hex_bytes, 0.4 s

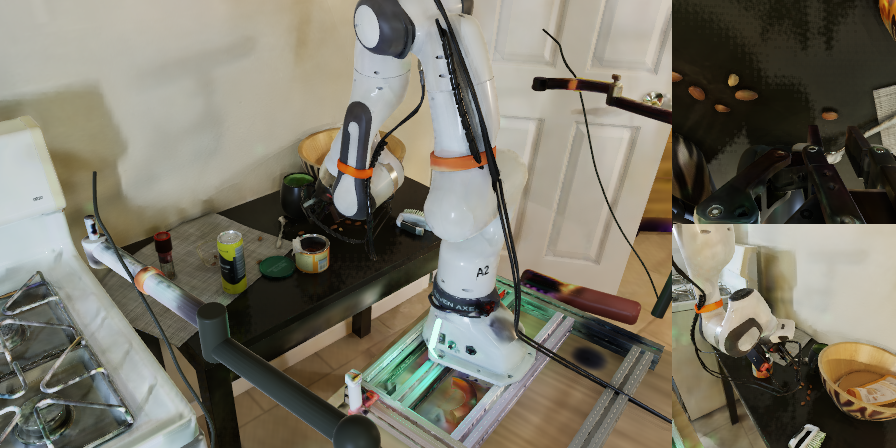R -51 785 1313, -31 87 38, -80 -1 -61, 25. Camera 859, 0 52 85, 100 0 0

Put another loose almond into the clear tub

8275B18C47FB7F780AB97
